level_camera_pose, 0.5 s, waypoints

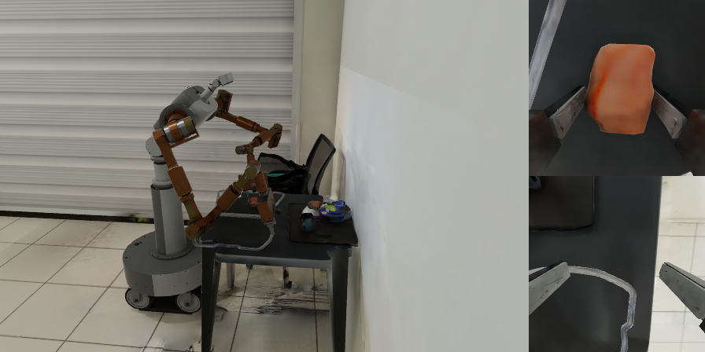R 39 710 1316, 27 96 -2, -11 1 -99, 84. L -51 776 1733, 10 96 -25, -99 7 -12, 57. Camera 809, 0 34 94, 100 0 0
R510677579527596498489501401084 L487694683510596475401507488057

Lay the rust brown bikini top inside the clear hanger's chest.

L487695684510596475401507488084
